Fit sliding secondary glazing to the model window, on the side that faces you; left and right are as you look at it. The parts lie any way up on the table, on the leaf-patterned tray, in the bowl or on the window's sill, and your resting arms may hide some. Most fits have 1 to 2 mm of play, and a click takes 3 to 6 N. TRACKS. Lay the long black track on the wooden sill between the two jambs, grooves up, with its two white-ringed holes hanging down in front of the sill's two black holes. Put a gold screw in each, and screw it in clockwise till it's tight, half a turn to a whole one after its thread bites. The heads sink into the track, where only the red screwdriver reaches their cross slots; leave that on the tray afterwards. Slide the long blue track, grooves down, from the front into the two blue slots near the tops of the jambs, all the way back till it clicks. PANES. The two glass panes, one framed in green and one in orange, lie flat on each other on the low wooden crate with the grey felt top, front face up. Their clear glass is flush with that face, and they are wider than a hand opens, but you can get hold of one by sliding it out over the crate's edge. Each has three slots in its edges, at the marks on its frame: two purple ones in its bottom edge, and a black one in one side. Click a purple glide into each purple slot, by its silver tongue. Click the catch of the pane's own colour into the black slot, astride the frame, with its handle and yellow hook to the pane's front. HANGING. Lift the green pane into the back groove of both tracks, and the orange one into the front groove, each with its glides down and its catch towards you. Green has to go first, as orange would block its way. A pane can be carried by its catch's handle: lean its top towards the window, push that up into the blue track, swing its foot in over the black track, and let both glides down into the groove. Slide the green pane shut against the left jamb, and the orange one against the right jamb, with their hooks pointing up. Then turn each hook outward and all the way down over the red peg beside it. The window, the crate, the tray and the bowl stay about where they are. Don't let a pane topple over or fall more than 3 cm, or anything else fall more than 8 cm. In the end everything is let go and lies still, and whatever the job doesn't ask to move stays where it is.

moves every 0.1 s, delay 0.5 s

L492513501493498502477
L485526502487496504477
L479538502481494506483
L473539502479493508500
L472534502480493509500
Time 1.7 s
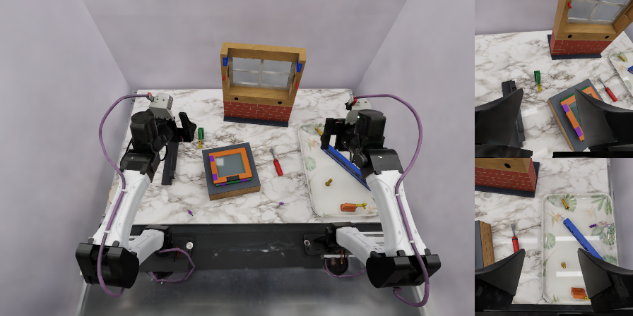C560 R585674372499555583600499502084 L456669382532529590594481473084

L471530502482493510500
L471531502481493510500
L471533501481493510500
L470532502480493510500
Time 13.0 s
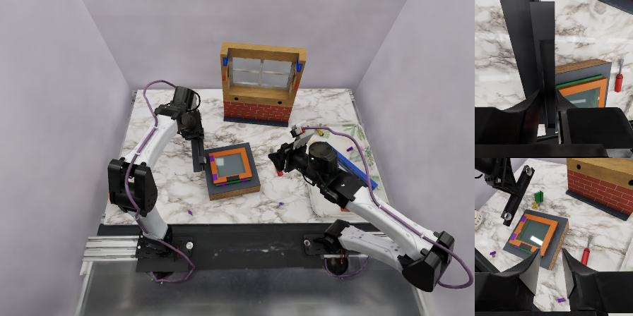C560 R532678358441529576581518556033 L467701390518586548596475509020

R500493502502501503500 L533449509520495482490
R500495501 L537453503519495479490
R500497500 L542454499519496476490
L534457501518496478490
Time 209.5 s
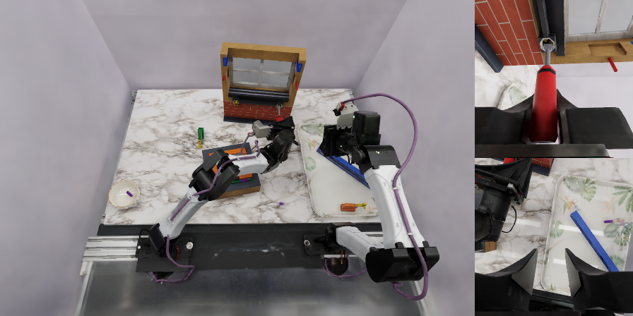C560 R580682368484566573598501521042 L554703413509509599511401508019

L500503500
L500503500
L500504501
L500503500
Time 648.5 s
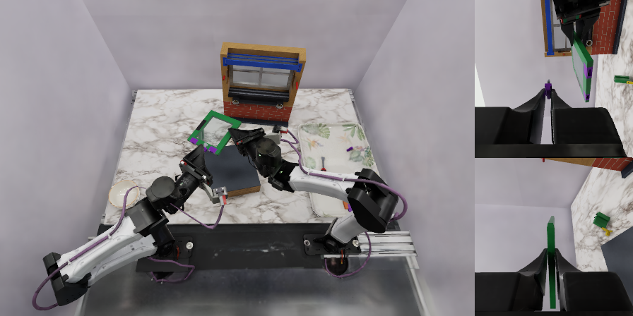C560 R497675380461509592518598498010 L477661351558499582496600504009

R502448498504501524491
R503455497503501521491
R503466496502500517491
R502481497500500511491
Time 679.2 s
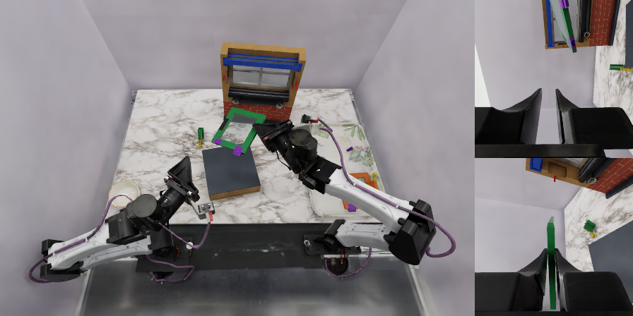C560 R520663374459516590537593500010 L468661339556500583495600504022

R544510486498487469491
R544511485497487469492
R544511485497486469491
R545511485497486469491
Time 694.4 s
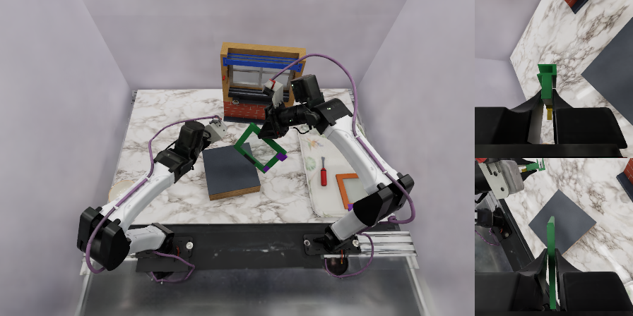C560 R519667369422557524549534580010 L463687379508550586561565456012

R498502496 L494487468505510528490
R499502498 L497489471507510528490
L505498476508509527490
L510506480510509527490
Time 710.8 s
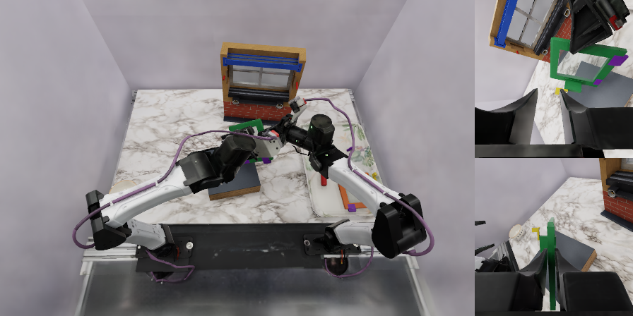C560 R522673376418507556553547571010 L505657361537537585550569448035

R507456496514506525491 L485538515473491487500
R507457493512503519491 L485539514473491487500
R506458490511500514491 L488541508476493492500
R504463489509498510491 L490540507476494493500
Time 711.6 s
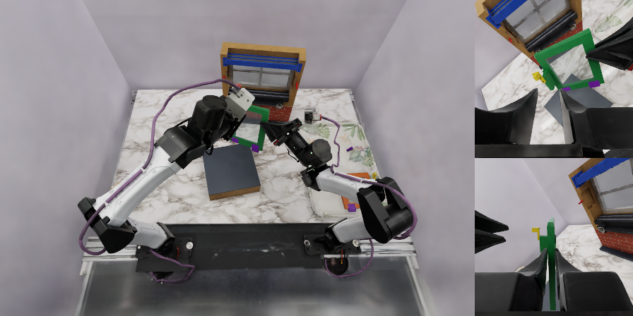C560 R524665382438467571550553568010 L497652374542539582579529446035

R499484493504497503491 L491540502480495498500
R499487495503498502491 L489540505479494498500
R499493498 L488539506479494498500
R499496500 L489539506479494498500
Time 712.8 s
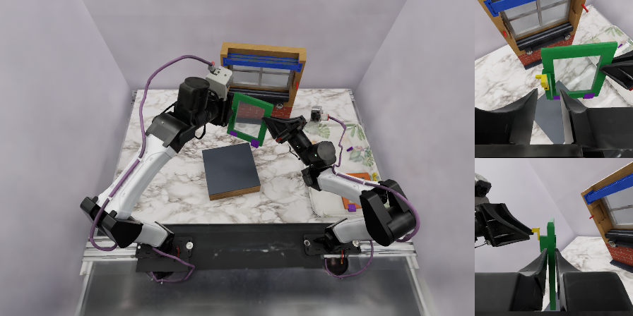C560 R525656379439457567543553573010 L494649381548540578585498448035

R500502501 L494524493491499504500
R500502501 L496516494494500503500
L497510496496500502500
L498504498
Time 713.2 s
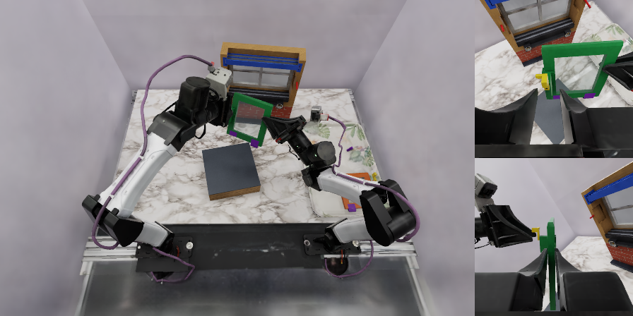C560 R525656379439457567543553573010 L494653382547544577586496450035

hold
hold
hold
L500498501
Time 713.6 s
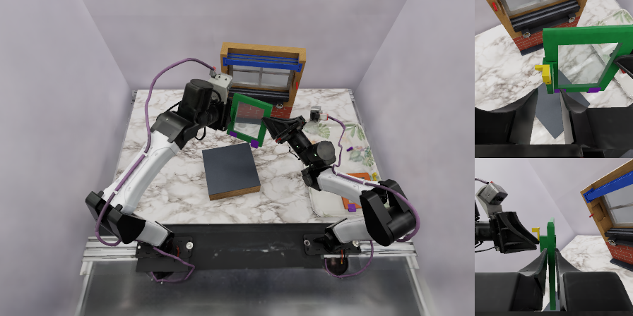C560 R525657379439458567543553573010 L492659380544552573587494452035

L500498501
L500498501
L501498501
L501498501
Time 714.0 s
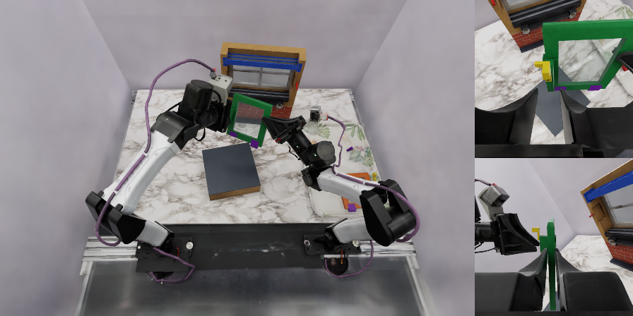C560 R525657379439458567543553573010 L492660380543554572587494452035

L501498501
L501498501
L501498501
L501498501
hold
L501498501
L504503505
L507507508501499499500
L509510511
L509514511500498499500
L508512510
L507509507
L506506507
L506506508
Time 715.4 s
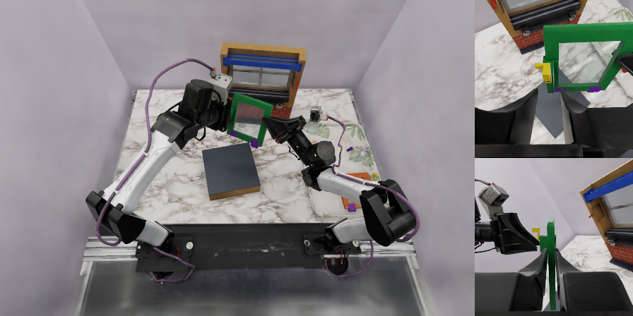C560 R525657379439458567544553573010 L493660381544553573587494452035

L505508509
L505508507
L503506504
L502503502
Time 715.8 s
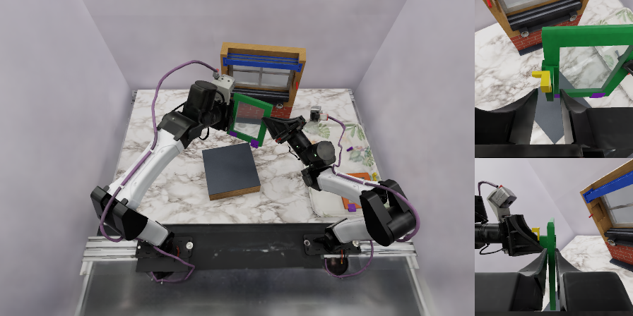C560 R525657379439458567544553573010 L494663384544552573587493452035

L501502501
L501503501
L501503500
L501503500
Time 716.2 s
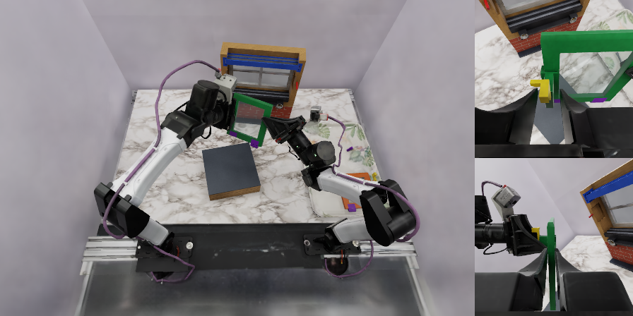C560 R525657379439458567544553573010 L496665386544552573587493452035

L501504500
L500503501
L500502501
hold
hold
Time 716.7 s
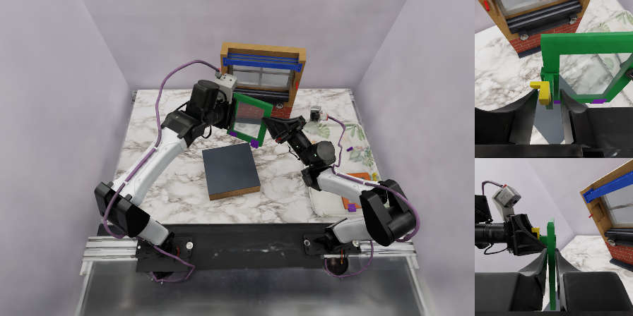C560 R525657379439458567544553573010 L496665386544552573588493452035

hold
L500499500500500499465
L500499500500500499465
L499499500500499500479
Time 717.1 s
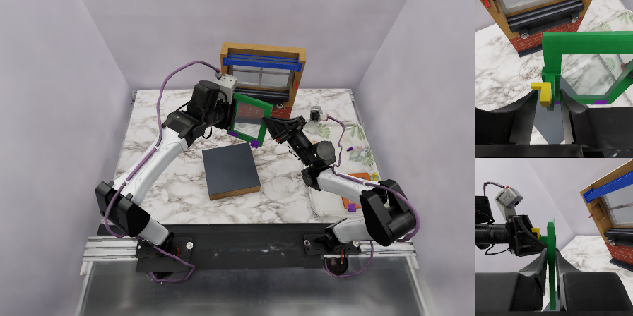C560 R525657379439458567544553573010 L496666386543553573588493453035

L498499500500499500489
L498499500500499500489
L498499500500499500489
hold
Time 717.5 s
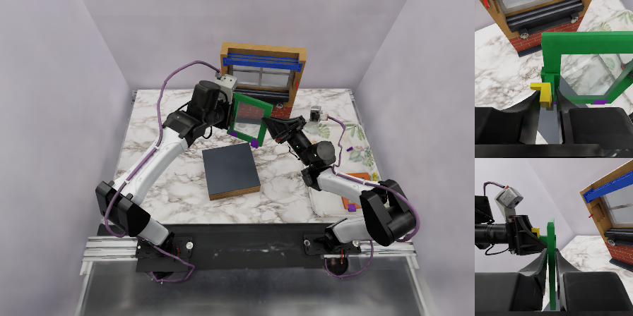C560 R525657379439458567544553573010 L496666386544553573588493453017

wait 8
R508505493500500500521
R515509487500500500521
R515510486500500499520
R514514486 L502497500
R510517489497499497500 L504495501502502498490
R508524490495499496500 L504495501502502498490
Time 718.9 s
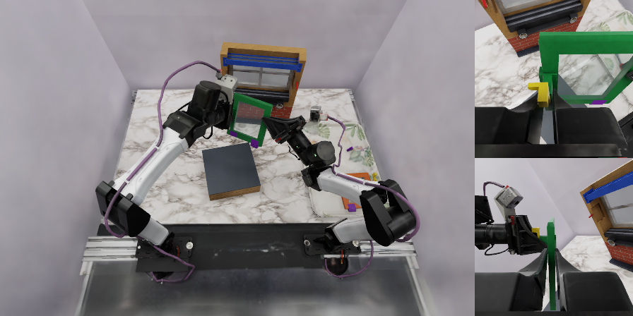C560 R525657379439458567544553573010 L496666386544553573588492453012

R507526492494499496500 L504495500501502498490
R506524494494499496500 L504496501502502498490
R505522495494499496500 L503495501502502498490
R504522496494499496500 L503496501
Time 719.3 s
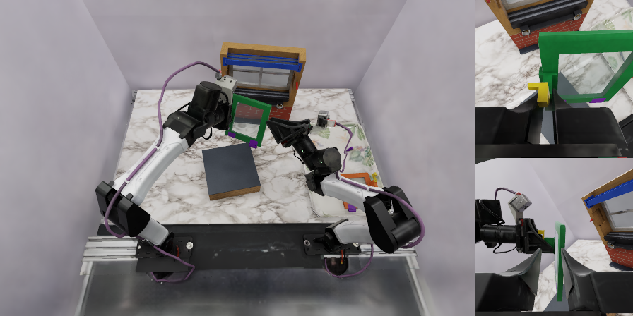C560 R529655374442452566543551575030 L495667386541554573589494455012

R504522496494499496500 L503496500
R504524496494499496500 L502497500
R502523498493499496500 L501498499
R501521500493499496500
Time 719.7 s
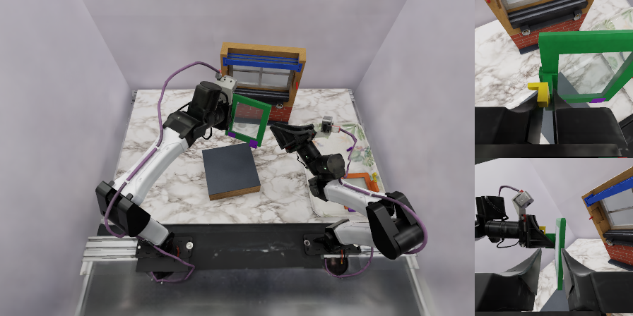C560 R532657371442452566543550575030 L495667386541554573589494455012

R499519502493499496500
R499520503493499496500
R498521504493499495500
R498521504493499495500
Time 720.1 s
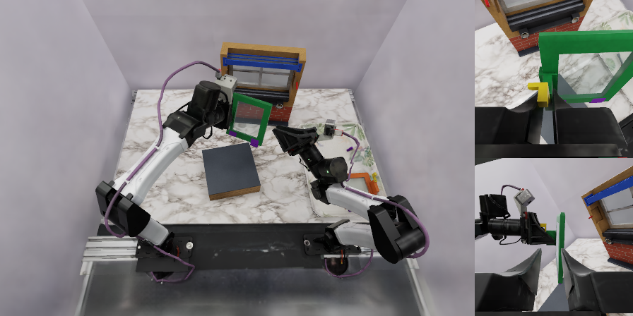C560 R534658369442451565543550575030 L496666386543553574588493454012

R498520504493499496500
R498517504494500497500
R498512503495500497500
R499507503497500498500
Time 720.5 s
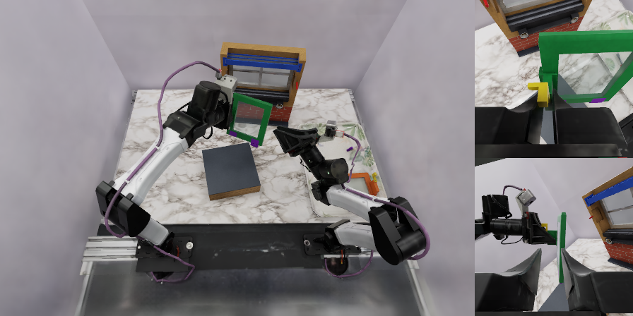C560 R534658368442451565542550576030 L496666386543553573588492454012

R499503502
hold
R501497500
R501496500
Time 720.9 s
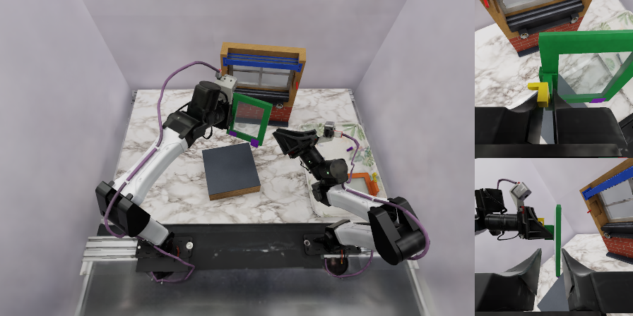C560 R534662369440455566543552574030 L496666386543552574588493454012

R501496499
R500496499
R500496499
R500496499
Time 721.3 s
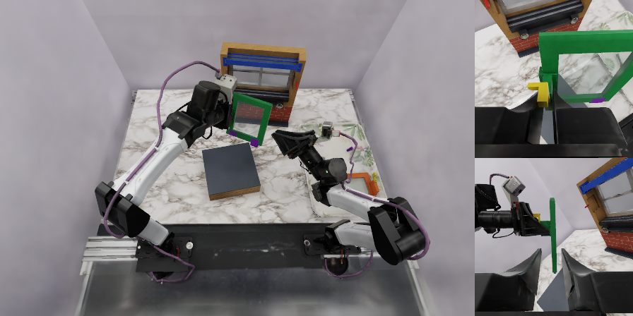C560 R534664369439459568544553572030 L496666386543552574588493453012

R500497499
R500497499
R500497499
R500497499
R500497499
R500497499
R500497499
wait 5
R510508504496507499500
R521517508491513498500
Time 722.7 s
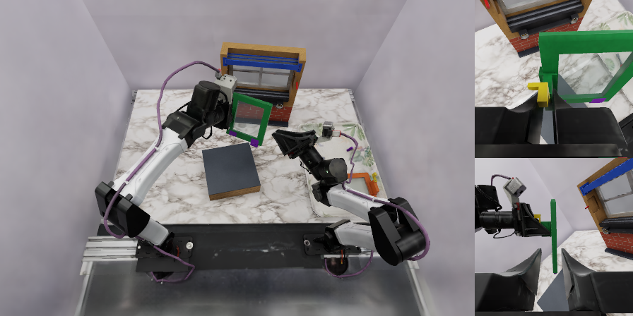C560 R534663369439458567544553573030 L496666386543552574588493453012

R530526511486519497500
R536539516481523495500
R538549521477525494500
R539556524475526493500
R540560523474527493500
R541560522474527493500
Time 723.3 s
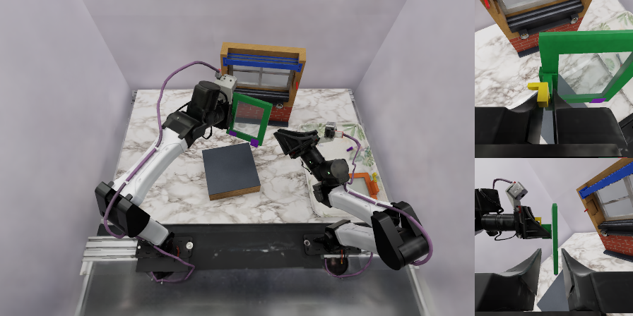C560 R536661368442457569546553571030 L496666386543552574588493453012

R542559520474527493500
R544558518474527493500
R544556516475527493500
R544552515476527493500
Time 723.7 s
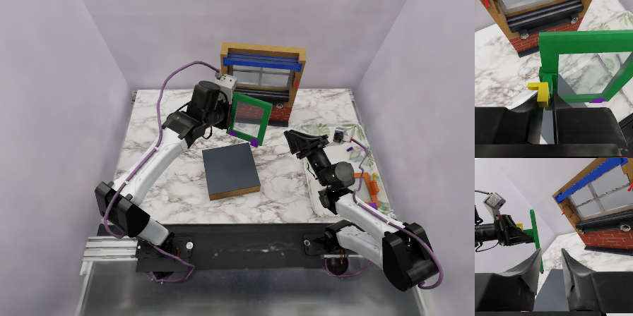C560 R546666371458467584560559554030 L496666386543552574588493453012

R544547514477527493500
R545542513479527493500
R545541513479527494500
R545543511479527494500
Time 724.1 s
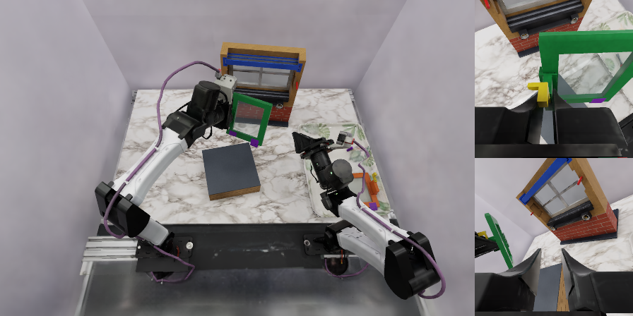C560 R556677376478485596572564527030 L496666386543552574588493453012

R545543510479527494500
R545541509479527495500
R545539507480527495500
R545538506480527496500
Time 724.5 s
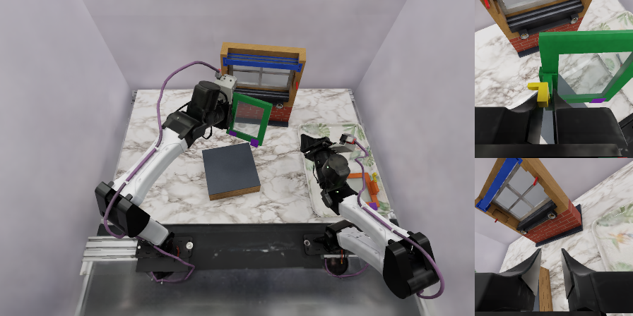C560 R567687380500503600578563498030 L496666386543552574588493453012

R544538504481527495500
R544538503481527495500
R544538502481527495500
R545537501481528495500
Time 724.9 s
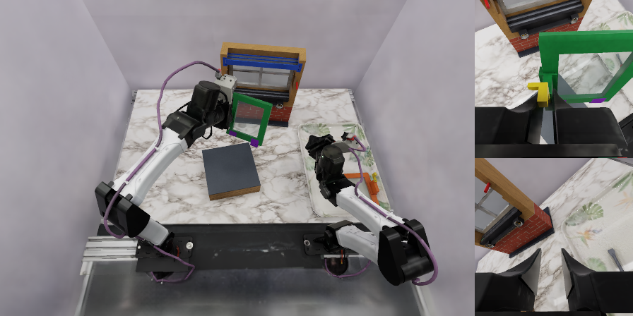C560 R578696384523519595578555470030 L496666386543552574588493453012

R545536500481528495500
R545536498480528494500
R544536496480527494500
R544536494480527493500
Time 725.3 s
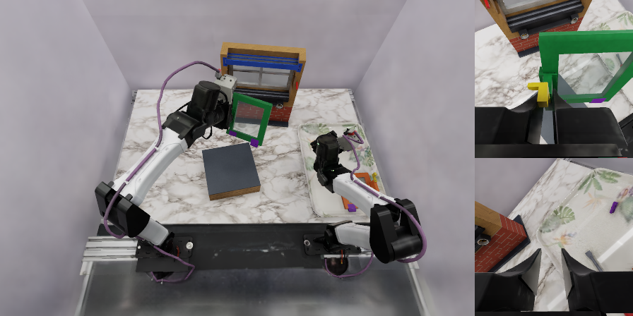C560 R589704388545532584570546445030 L496666386543552574588493453012

R542535491480526493500
R538532489481524493500
R533527486483521494500
R525519483487516494500
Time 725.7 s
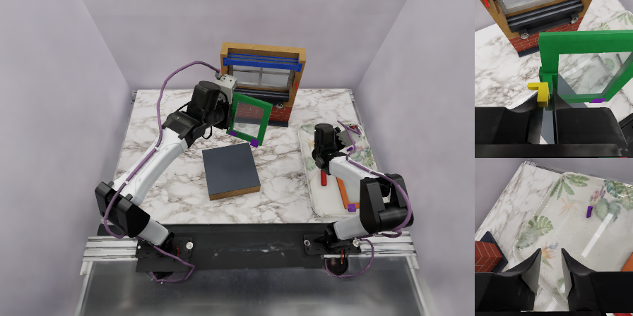C560 R600712393563542566556534425030 L496666386543552574588493453012

R522517483488513494500
R520515483488512494500
R519515486488512494500
R519515486488511494500
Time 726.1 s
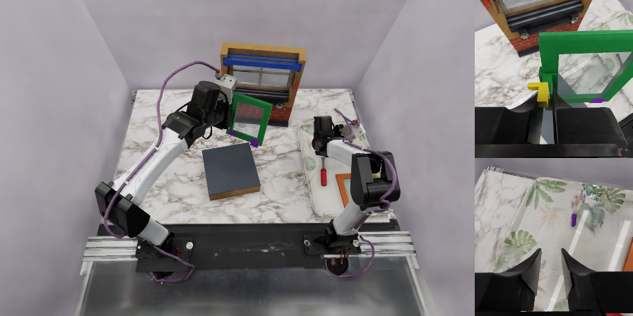C560 R610720396576548545539522411030 L496666386543552574588493453012

R517514484489510494500
R517513484489509494500
R517512485489509494500
R516511486489509494500
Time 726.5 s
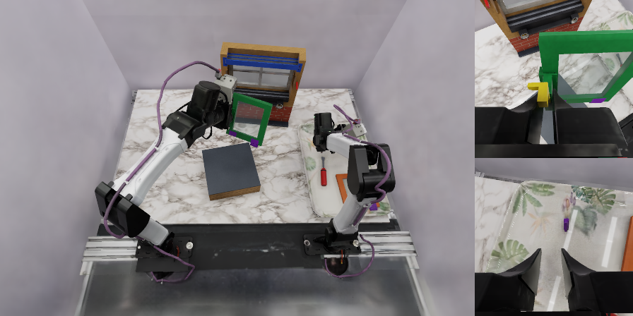C560 R614723396580549535531516406030 L496666386543552574588493453012

R514509484490507494500
R511508483491506494500
R510506482492505494500
R509506483492504494500
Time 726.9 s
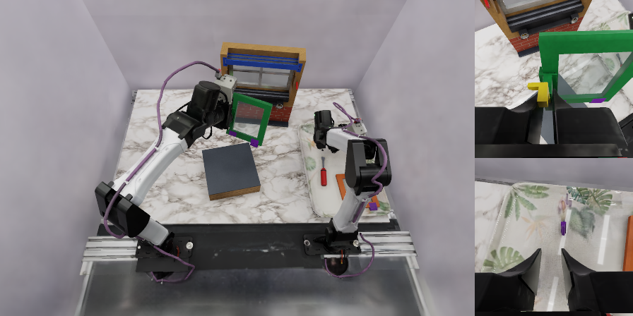C560 R616726397582550528525512404030 L496666386543552574588493453012

R509506484492504494500
R509506484492504494500
R508506486493504495500
R506504490495503496500
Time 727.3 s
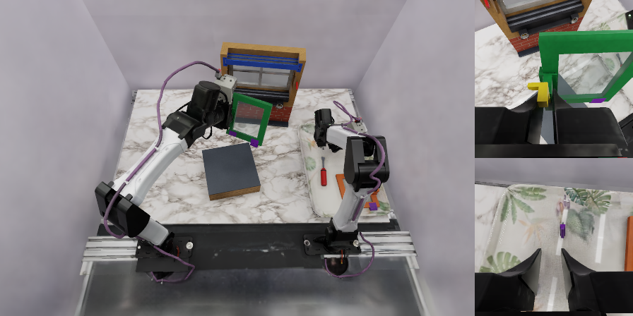C560 R618727397583551524522510403030 L496666386543552574588493453012

R504501494497501498500
R501498498
hold
hold
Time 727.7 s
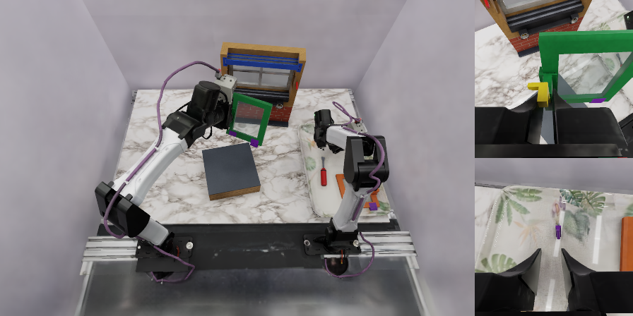C560 R619728395585549521520506402030 L496666386543552574588493453012

hold
hold
hold
hold
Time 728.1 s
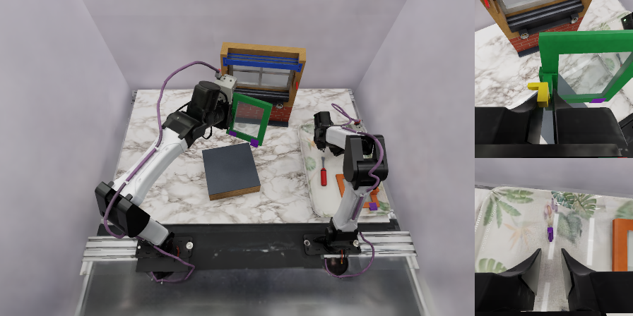C560 R620729393586547517518502402030 L496666386543552574588493453012

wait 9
R505503503501501500500
R510506504500502500500
R514508504
R515510504498502500500
R512512505
R508514505
R507515506
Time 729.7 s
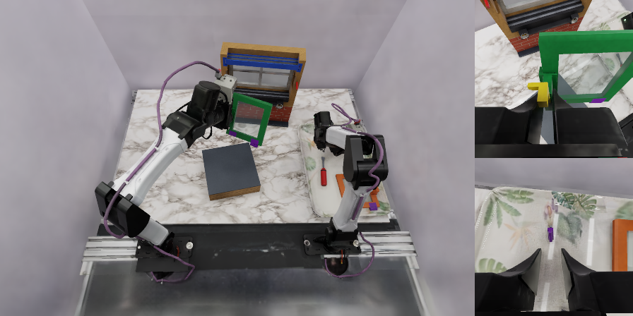C560 R621728393587547517519502402030 L496666386543552574588493453012

R508516505497500500500
R509517505
R508516504
R505515503
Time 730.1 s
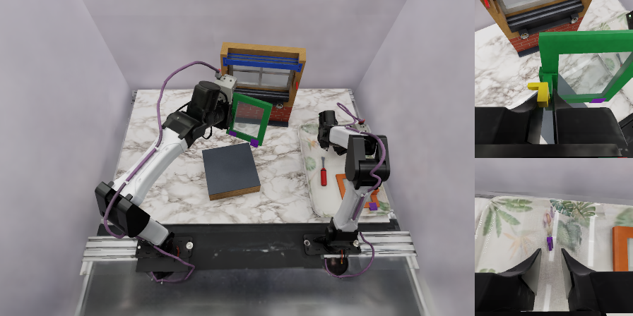C560 R625728393587546516516503401030 L496666386543552574588493453012

R502514503
R501514502
R501514501
R501514501497501501500
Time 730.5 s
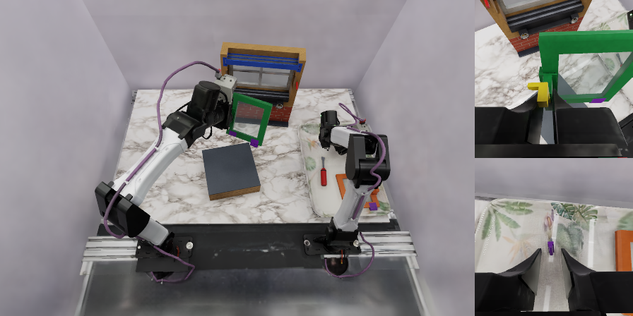C560 R627729394588546516516502401030 L496666386543552574588493453012

R500513501
R500507501
hold
R500498499
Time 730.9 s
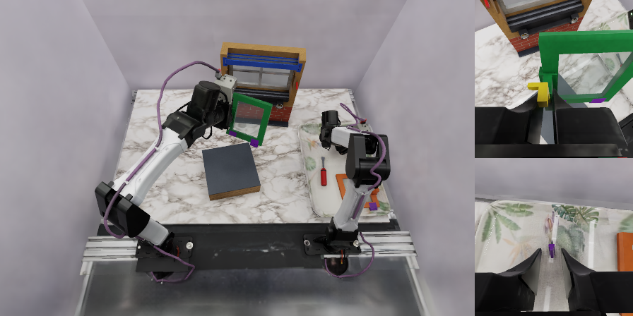C560 R627729395588545516516502401030 L496666386543552574588493453012

R500498499
hold
hold
hold
